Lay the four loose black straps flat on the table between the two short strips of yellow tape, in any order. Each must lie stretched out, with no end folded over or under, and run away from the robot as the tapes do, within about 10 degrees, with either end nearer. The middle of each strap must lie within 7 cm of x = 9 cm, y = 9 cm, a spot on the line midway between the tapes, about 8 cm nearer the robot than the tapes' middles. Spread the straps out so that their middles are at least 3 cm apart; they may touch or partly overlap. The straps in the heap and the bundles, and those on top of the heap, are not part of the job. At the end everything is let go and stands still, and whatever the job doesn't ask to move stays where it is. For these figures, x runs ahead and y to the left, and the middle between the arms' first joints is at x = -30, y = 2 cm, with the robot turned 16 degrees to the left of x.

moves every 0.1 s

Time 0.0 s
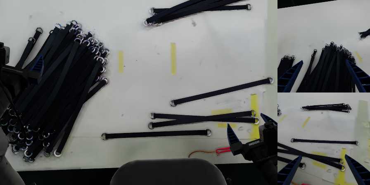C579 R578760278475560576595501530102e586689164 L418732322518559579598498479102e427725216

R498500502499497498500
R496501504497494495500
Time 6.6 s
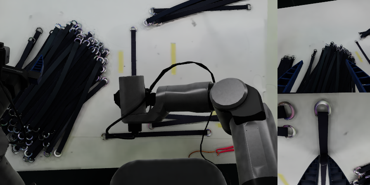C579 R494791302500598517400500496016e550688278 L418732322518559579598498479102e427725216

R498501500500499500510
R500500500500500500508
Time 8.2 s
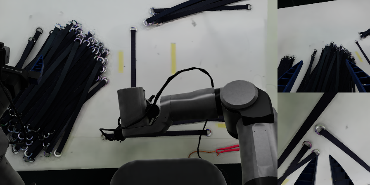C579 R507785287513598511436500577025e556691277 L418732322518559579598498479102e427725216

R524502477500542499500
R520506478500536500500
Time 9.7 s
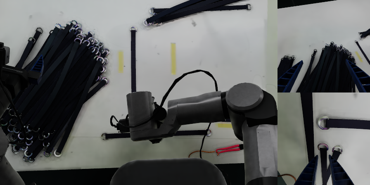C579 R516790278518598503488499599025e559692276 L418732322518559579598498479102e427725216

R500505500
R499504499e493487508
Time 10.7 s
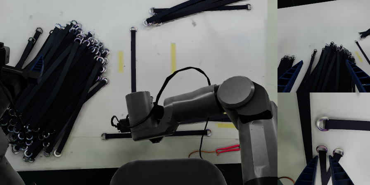C579 R516792278518598503488499599025e555687279 L418732322518559579598498479102e427725216

hold
R500500500500501500475
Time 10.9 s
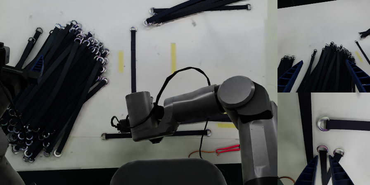C579 R516792278518598503488499599023e556687279 L418732322518559579598498479102e427725216

R500500501500501500475e502505498
R500500500500500500481e502504498
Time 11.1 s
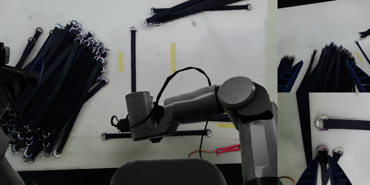C579 R516792278518598503488499599020e556687279 L418732322518559579598498479102e427725216

R500501498499500500481
R500500500500500500481
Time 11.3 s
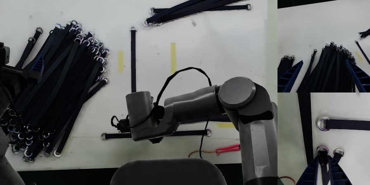C579 R516792278518598503488500599020e556687279 L418732322518559579598498479102e427725216

hold
hold
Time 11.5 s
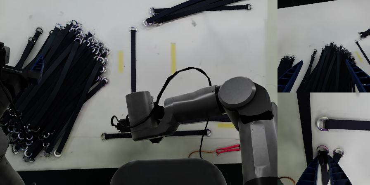C579 R516792278518598503488499599020e556687279 L418732322518559579598498479102e427725216

hold
hold
hold
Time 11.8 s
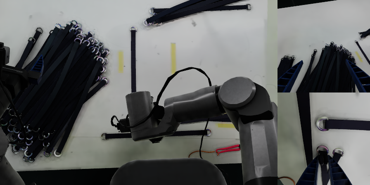C579 R516792278518598503488499599020e556687279 L418732322518559579598498479102e427725216

R500492499
R500483499
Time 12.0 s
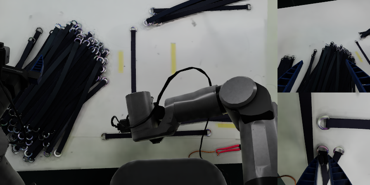C579 R516790278518598503489499599020e557687279 L418732322518559579598498479102e427725216

R497478500500496500490
R494479501500492500490e492476511
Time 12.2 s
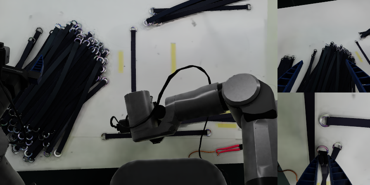C579 R515786277518598503485500599020e556684280 L418732322518559579598498479102e427725216

R489487499500483500490e484478509
R487495500501476500490
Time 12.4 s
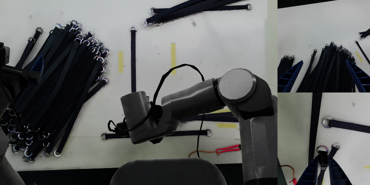C579 R513784278518598506472500596020e554680282 L418732322518559579598498479102e427725216

R485500494500470500490
R485500494500466500490
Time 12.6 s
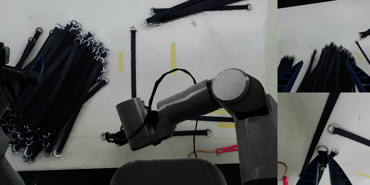C579 R510784277516598509451500587020e551679282 L418732322518559579598498479102e427725216

R485500495500465500490
R487500497500465499490
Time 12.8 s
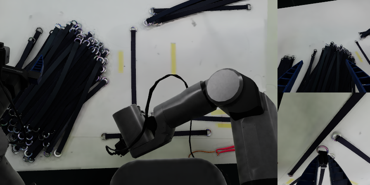C579 R508784276513598513431500572020e548677282 L418732322518559579598498479102e427725216

R489500499500465499490
R490500500500465500490e503502500
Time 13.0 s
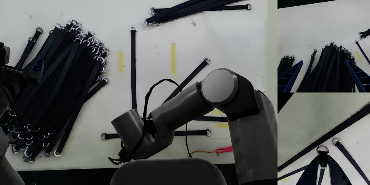C579 R505784276510598516414500552020e547676282 L418732322518559579598498479102e427725216

R492501501500467500490e509506499
R495502499499471499490
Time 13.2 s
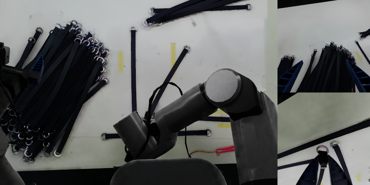C579 R504784276506598518405501530020e548677282 L418732322518559579598498479102e427725216

R495501501499475500490
R497500504500477500490e511503500
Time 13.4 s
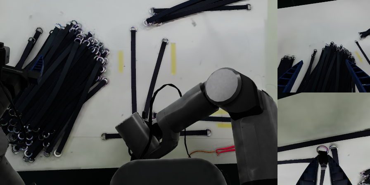C579 R502784277503598518401501512020e549677283 L418732322518559579598498479102e427725216

R498500505500482500490e514508499
R498501500499488500490
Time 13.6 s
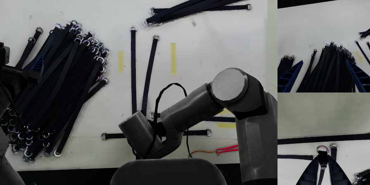C579 R502784278501598518400501500020e552678283 L418732322518559579598498479102e427725216

R498508501499492500490
R499515501500494500490e507518493
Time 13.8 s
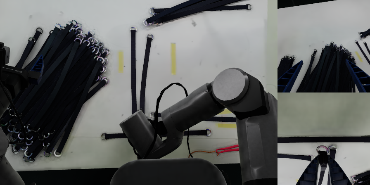C579 R502786279500598519400501494020e553679282 L418732322518559579598498479102e427725216

R500516501e509524491
R501515496
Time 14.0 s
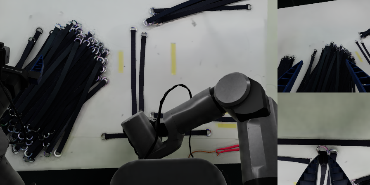C579 R502789278500598519400501493020e554683280 L418732322518559579598498479102e427725216

R501508499499501500514
R499504498499500500509
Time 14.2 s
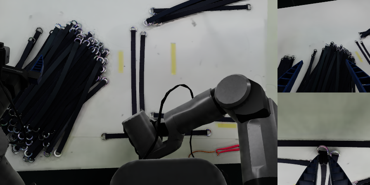C579 R502790279500598518400501494025e555685280 L418732322518559579598498479102e427725216

R499501498500499500507e504508496
R499501498e504508496
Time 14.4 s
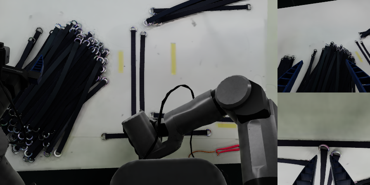C579 R502791278500598519400501493029e555686279 L418732322518559579598498479102e427725216

R500501498
hold
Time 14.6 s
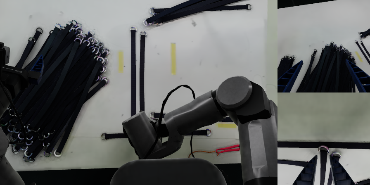C579 R502791278500598518400501493029e556686279 L418732322518559579598498479102e427725216

hold
hold
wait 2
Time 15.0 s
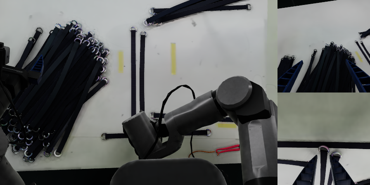C579 R502791278500598518400501493029e556686279 L418732322518559579598498479102e427725216

hold
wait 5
R501494500500502500500
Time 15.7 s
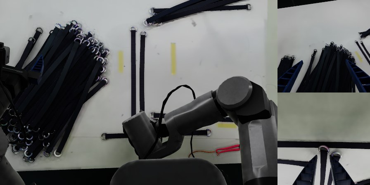C579 R502790278500598518400501493029e556686279 L418732322518559579598498479102e427725216

R502488500500504500500
R508487502500515500500
